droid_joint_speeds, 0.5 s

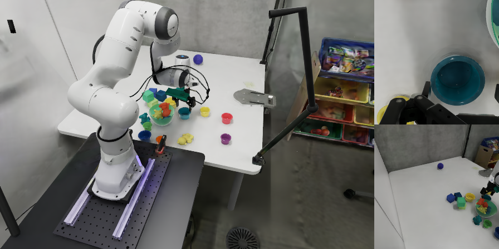R joints -15 43 3 -119 -9 162 11, 548 -112 64, 0 -1 -100, 26 96 -1, 88. Camera -481 -406 940, 70 19 -69, 25 -97 -1

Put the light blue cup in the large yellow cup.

[0.01, 0.03, -0.01, 0.03, 0.01, 0.00, -0.01, 0.00]
